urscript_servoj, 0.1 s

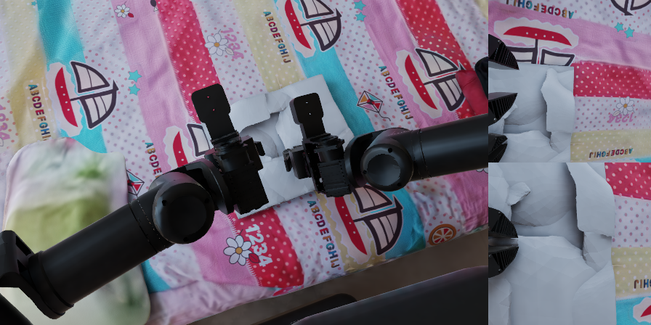R joints -59 -44 107 -101 -111 -1 -50, 411 -151 40, 44 4 -90, 0 -100 -5, 10. L joints -53 28 -84 -107 112 7 78, 425 -12 164, 47 -8 -88, 0 -100 9, 27. Camera 160 54 929, 29 -10 -95, -34 -94 0
servoj([-1.0270, -0.7658, 1.8703, -1.7615, -1.9436, -0.0190, -0.8665]) # right
rq_move(228) # right
servoj([-0.9226, 0.4952, -1.4617, -1.8706, 1.9593, 0.1293, 1.3646]) # left
rq_move(181) # left

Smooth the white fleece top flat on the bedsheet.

servoj([-1.0747, -0.8292, 1.8563, -1.8519, -1.9749, 0.0216, -0.9087]) # right
rq_move(255) # right
rq_move(179) # left
